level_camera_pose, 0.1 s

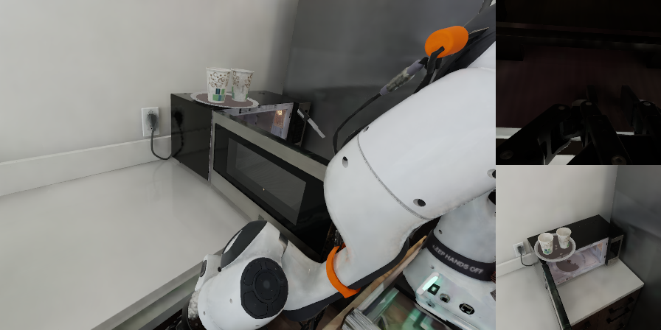R -82 555 332, -39 85 36, -66 2 -75, 28. Camera 489, 5 42 91, 99 -12 0
R479639333461585536434502425028

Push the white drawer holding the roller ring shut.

R470640340457582537435500424028
